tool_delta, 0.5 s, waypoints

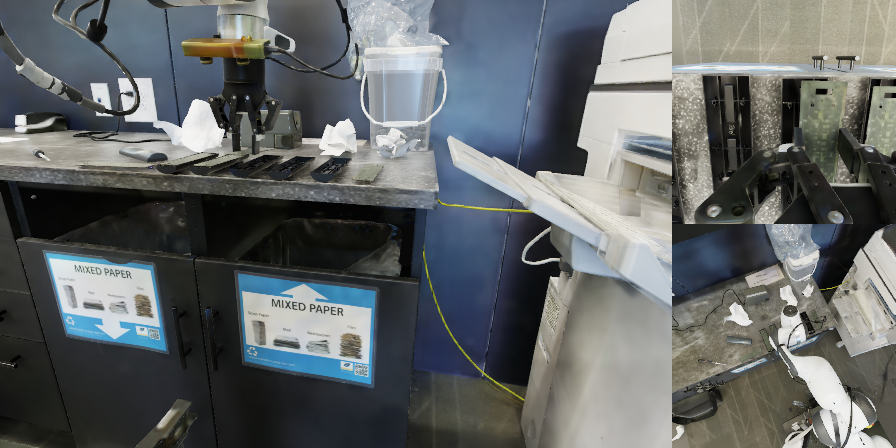R -170 102 728, -5 100 -5, -98 -3 21, 36. Camera 149, 0 33 94, 100 -1 0

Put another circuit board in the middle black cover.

R492489495504498499464
